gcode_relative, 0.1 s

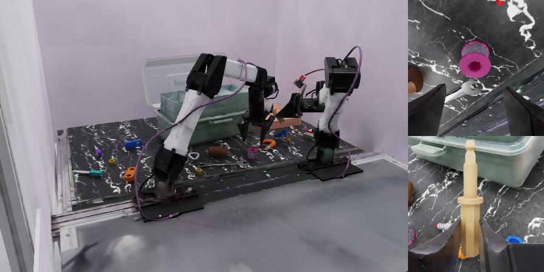R 257 -271 126, 71 69 -12, 63 -71 -31, 20. L 159 -93 77, 12 -14 -98, -77 -64 0, 66. Camera -919 553 583, 86 -35 -37, -38 -93 0

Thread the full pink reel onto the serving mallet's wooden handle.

T1 G91 G1 X0.0 Y0.0 Z0.0 A0.0 B0.0 C0.0 S0.0
T2 G91 G1 X1.8 Y-2.8 Z-6.0 A-0.3 B-0.3 C0.0 S65.1
